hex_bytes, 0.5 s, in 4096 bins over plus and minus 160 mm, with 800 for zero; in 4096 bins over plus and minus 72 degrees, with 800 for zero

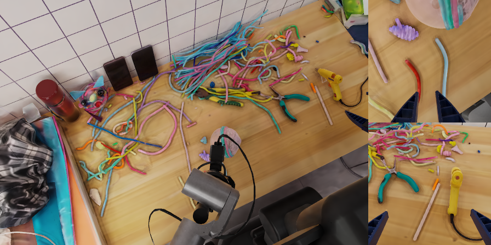R 574 929 361, -53 57 63, 78 3 63, 102. L 98 979 123, 13 96 23, 99 -11 -10, 20. Camera 1073, 0 95 31, 100 0 0

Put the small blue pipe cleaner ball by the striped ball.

800800800800800800000E5D68B83B86F8CC793BA1
